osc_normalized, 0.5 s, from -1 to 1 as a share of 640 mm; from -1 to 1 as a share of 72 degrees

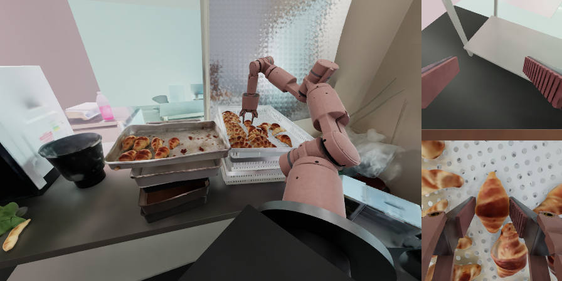R 483 -791 230, 17 -30 -94, -86 -50 0, 43. L 571 467 -172, 73 3 -68, 3 -100 -1, 81. Base. Head -44 29. Camera 37 -34 567, 63 -61 -49, -70 -72 0

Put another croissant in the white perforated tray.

[0.000, 0.000, 0.014, 0.001, 0.001, 0.000, -0.37, 0.000, 0.000, 0.000, 0.000, 0.000, 0.000, -1.00, 0.000, 0.000, 0.000, 0.000, 0.000]
